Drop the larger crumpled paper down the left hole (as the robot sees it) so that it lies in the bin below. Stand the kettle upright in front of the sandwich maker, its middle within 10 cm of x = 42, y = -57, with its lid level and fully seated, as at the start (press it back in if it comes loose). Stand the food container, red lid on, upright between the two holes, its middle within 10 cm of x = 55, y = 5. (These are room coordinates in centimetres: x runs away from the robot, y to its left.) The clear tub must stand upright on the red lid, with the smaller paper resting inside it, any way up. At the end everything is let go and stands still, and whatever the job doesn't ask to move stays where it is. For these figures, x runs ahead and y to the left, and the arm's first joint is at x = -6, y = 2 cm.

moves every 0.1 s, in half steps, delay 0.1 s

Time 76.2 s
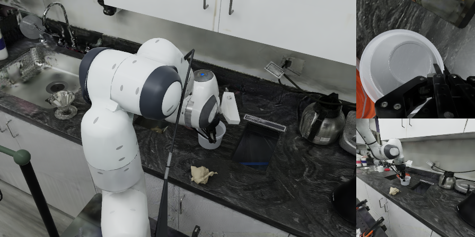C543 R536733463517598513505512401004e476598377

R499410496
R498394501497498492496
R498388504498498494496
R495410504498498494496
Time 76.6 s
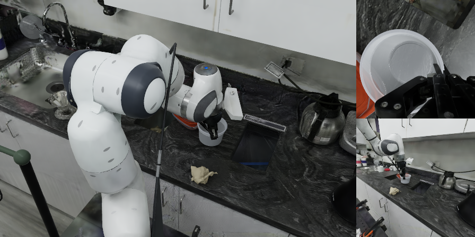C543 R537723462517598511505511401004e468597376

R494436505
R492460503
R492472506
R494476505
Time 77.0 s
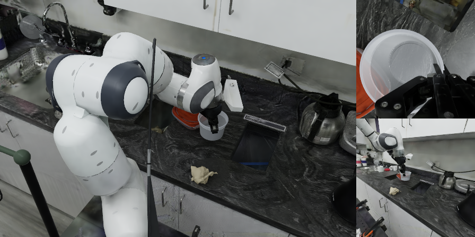C543 R537718462519598511505510401004e462597374

R494478505
R495478506
R495482506
R498490504
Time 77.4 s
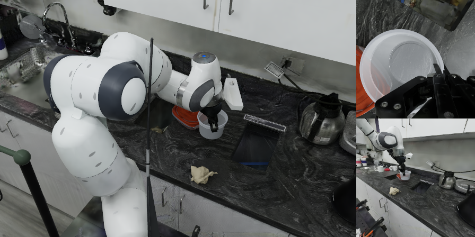C543 R536716463518598511506510401004e461597373

hold
hold
hold
hold
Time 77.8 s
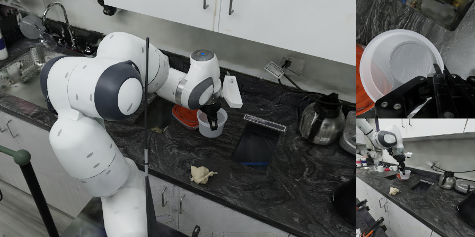C543 R536715463519598511506510401004e460597373

hold
hold
hold
hold
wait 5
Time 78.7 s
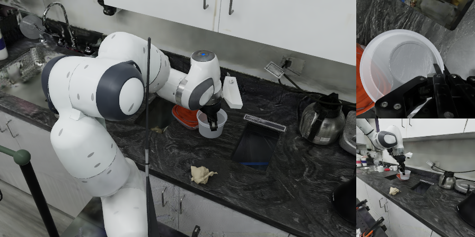C543 R536716463518598511506510401004e461597373

hold
R491498529
R479498557
R470498581
R465500595
R465502599
R467504598
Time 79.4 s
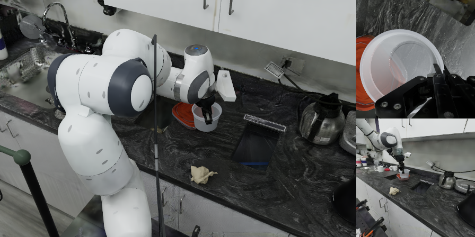C543 R530715474519597512508510401004e466597376

R469504594500506503496
R469504591501506504496
R472502587501506504496
R473502579
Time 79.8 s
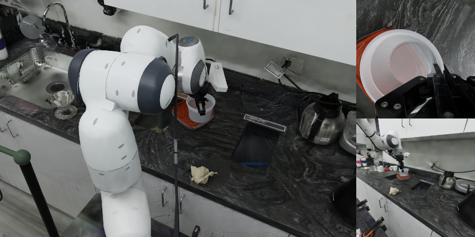C543 R526715486519597512508511401004e476598379

R476502566
R477510556
R478514545
R482518537
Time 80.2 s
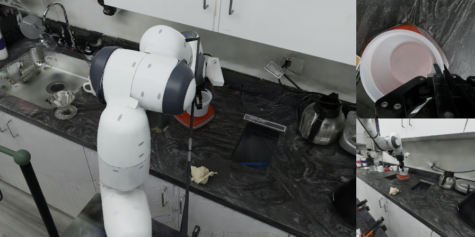C543 R523716494518598512507511401004e486601382

R485516531
R489514525
R491510521
R493510515
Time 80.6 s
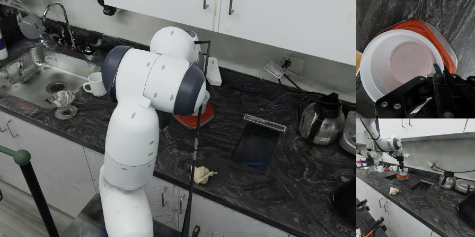C543 R522718498517598512507511401004e490602384

R495512511
R496512508
R496512508
R496508508
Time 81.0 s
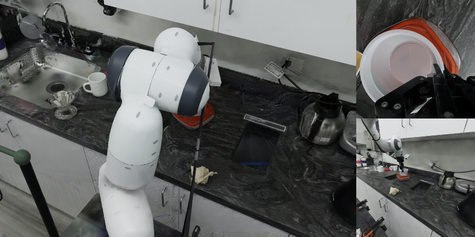C543 R522719498516598512506511401004e492603385

R495510506
R494510505
R494510505
R495510504
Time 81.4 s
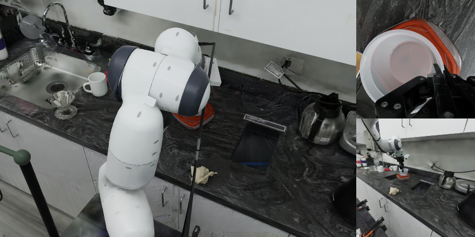C543 R522719499517598512506511401004e492603386

R495510504
R494508502
R494508499
R496508498
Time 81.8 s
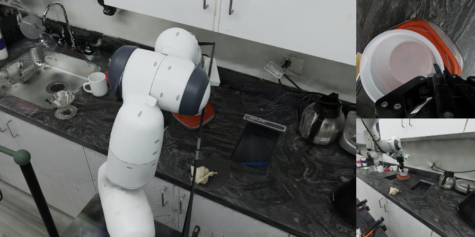C543 R522720499519598512505511401004e492604386

R496506498
R498506497
R498506497
R498506497
R498506497
R498506497
R498506497
R498506497
R498506497
R498506497
R498504497498500501527
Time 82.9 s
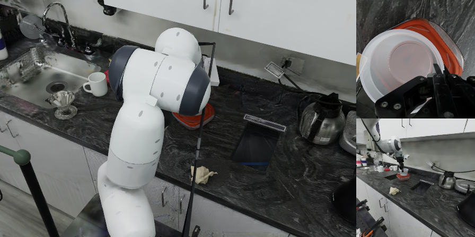C543 R522720499519598512505511401004e493604387

R498504497498500501527
R498504497498500501524
R502494503502500499516
R506486505502500496507
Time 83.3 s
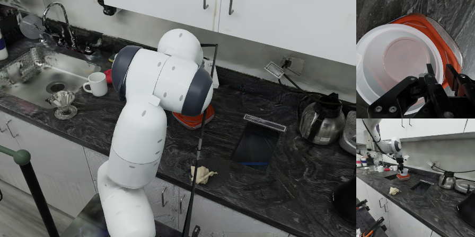C543 R521723498516598510505509401031e494604387

R506482505
R505482504
R504486502
R503490498
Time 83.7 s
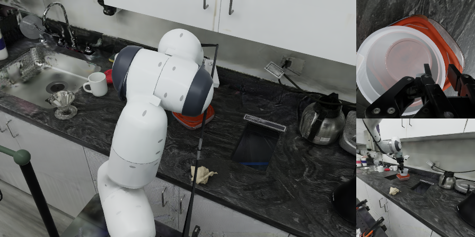C543 R521721499517598511505510401031e494604387

R500494497
R499498496
R499502496
R498504494
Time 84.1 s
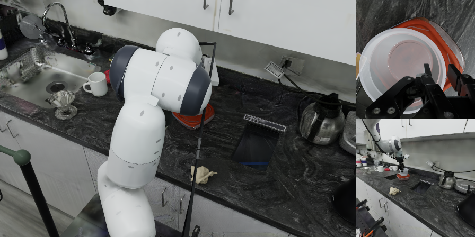C543 R522720500519598511505510401031e493604387

R498504494
R498504494
R499502496
hold
hold
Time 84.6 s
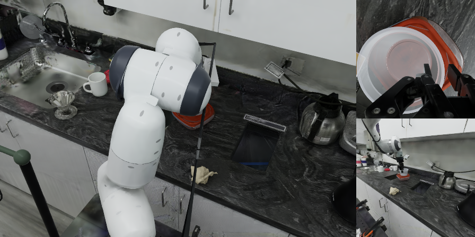C543 R521721499519598511505510401031e492604386

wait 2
R494462495
R486424488
R487428458498498501540
R491446430497494500540
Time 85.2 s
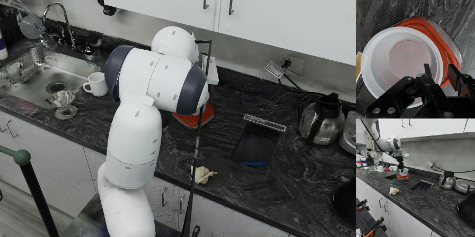C543 R520713498517598511504511401038e485601384

R498480405495494496540
R503506392495494496540
R506516392495494496537
R510518397499492496528
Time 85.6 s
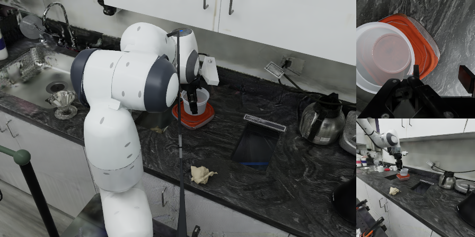C543 R519713484516598507504506400068e472598378

R513516402500492497519
R511516406502492496511
R506514409502492496500
R503516409502492496500
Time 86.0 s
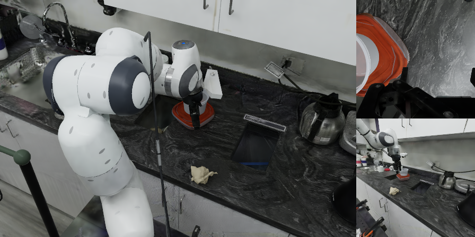C543 R521717467517598504504504400088e459597373

R502516410500492497500
R500516411502490499500
R501516413502490499500
R501518413502490499500
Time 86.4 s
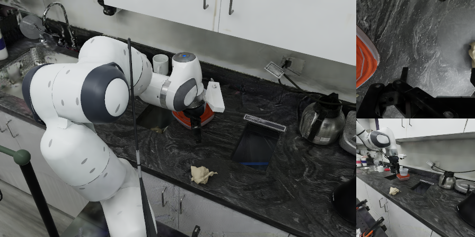C543 R522720452517599502505501400088e451598367

R500518418502490499500
R499518424502490499500
R498516432502490499500
R498512442502492499500
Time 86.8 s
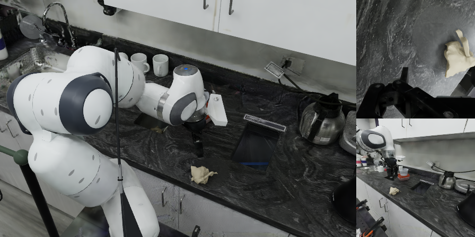C543 R522723439517599501506500400088e445599361

R497510455503492498500
R497506475504492499500
R497506482504490499500
R498504487503490500500
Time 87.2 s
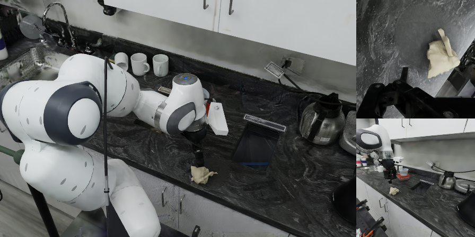C543 R522724434518598500506499400088e442600358

R499506488503492500500
R499506488503492500500
R499506491504492502500
R499506491504492502500
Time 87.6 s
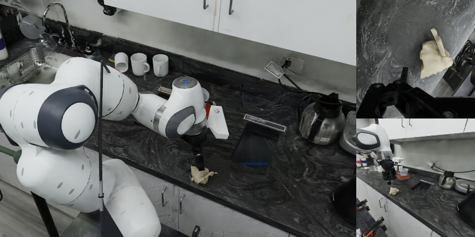C543 R523725430518598499507498400088e441601356

R499504491504492502500
R498504497503492500500
R498502504504492499500
R496502508504492499500
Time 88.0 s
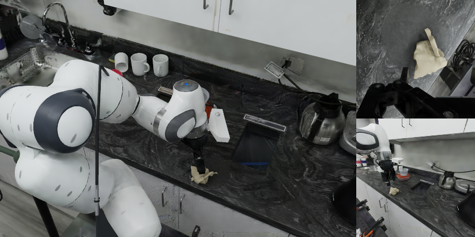C543 R523725428518598499507498400088e440601355

R498502511506492501500
R498502511504492502500
R498502511504492502500
R498502511503494500500
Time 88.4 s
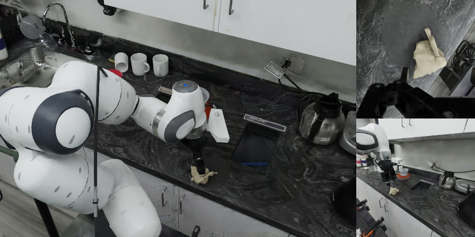C543 R523725428518598501509499400088e439602355

R499502508
R499502506
R498504504
R498504501
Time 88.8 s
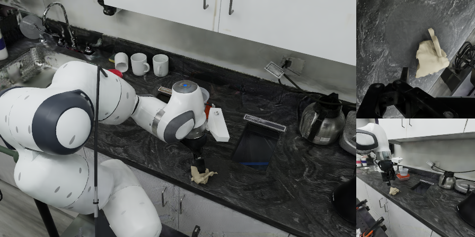C543 R522725429518598502510500401088e439601355

hold
hold
hold
hold
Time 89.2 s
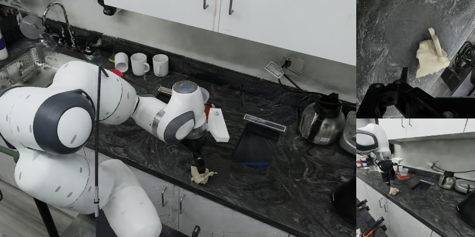C543 R522725429518598502510500401088e440601355

hold
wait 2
R507528503
R511556502500504500500
R513568501
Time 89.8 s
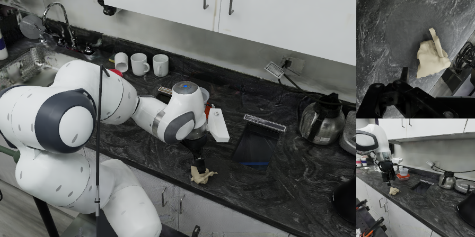C543 R523727429518598503511501401088e442600357

R513570498497506502500
R513560498497506502500
R514550499
R514550499
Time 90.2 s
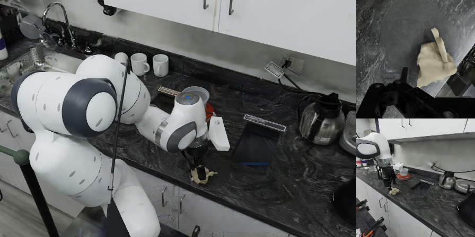C543 R524737429517599503509502400088e452598364

R516552501
R513544501
R510536500
R507524503
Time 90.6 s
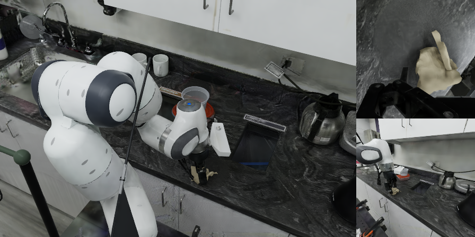C543 R525743429517599502509501400088e459597369

R508516504
R506508505
R508504504
R508502504
